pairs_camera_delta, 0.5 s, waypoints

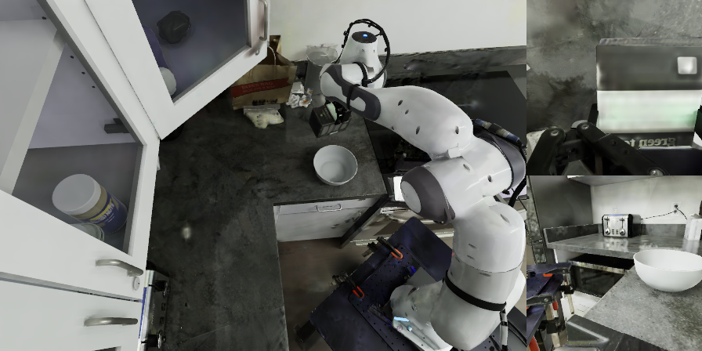R 265 -233 1100, -4 44 90, 36 84 -40, 86. Camera 1031, 0 -46 -89

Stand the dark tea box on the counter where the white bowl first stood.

position x=-78 y=+148 z=-79 rotation rx=-1.0 ry=+4.7 rz=+4.2 grip=-14
